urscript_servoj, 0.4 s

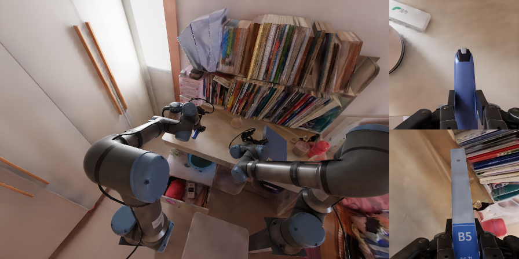R joints -40 -98 -129 -82 25 65, 500 -370 147, 53 -79 -32, -17 -47 87, 26. L joints -105 -101 -109 -38 88 4, 556 92 173, 35 -13 -93, -35 -94 0, 27. Camera -122 73 941, 67 4 -75, 5 -100 0
servoj([-0.6946, -1.7163, -2.2492, -1.4395, 0.4294, 1.1361]) # right
rq_move(181) # right
servoj([-1.8286, -1.7672, -1.9061, -0.6552, 1.5424, 0.0758]) # left
rq_move(175) # left

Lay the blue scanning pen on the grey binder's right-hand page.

servoj([-0.6770, -1.9351, -2.1969, -1.5051, 0.4135, 1.2476]) # right
rq_move(254) # right
rq_move(255) # left
